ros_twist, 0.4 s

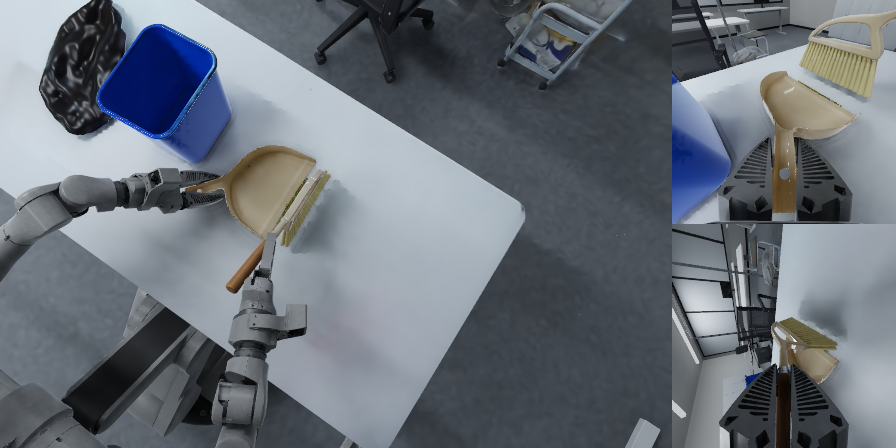R 393 -162 198, 76 45 -47, -47 -13 -87, 22. L 438 78 27, 57 -40 -71, -60 -80 -3, 46. Camera 364 -351 1104, 15 10 -98, 56 -83 0

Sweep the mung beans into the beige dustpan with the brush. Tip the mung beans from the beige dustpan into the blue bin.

right_twist: {linear: {x: 0.002, y: -0.031, z: 0.002}, angular: {x: -0.13, y: -0.01, z: 0.00}}
right_gripper: {position: 0.000}
left_twist: {linear: {x: 0.000, y: 0.000, z: 0.000}, angular: {x: 0.00, y: 0.00, z: 0.00}}
left_gripper: {position: 0.043}
